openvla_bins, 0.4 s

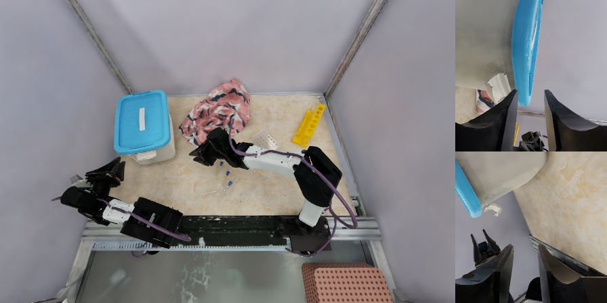R -136 17 790, -69 -7 72, 48 71 52, 26. L -428 43 750, -7 -81 58, -8 -58 -81, 28. Camera 859, -3 -48 -87

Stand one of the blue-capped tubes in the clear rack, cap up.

180 146 139 82 176 78 72 128 129 128 128 128 127 82
